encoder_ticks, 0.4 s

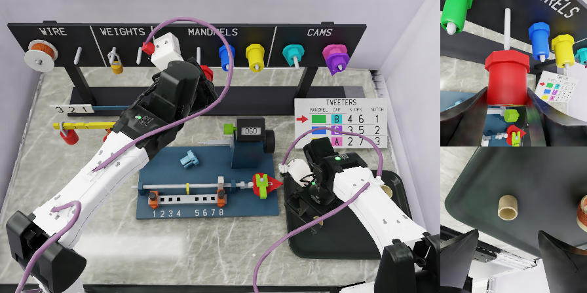R joints 11 88 59 -61 0 -33, 225 -283 76, -1 0 -100, 70 -71 0, 85. L joints -35 106 106 -28 -22 -44, 461 26 306, 88 -18 -44, 7 -87 49, 50. Camera -24 5 951, 46 -3 -89, -2 -100 3
2173,3052,2714,1355,2050,1671,85,1647,3252,3252,1728,1799,1542,50

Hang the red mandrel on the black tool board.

2173,3052,2714,1355,2050,1671,86,1648,3248,3242,1747,1794,1541,8
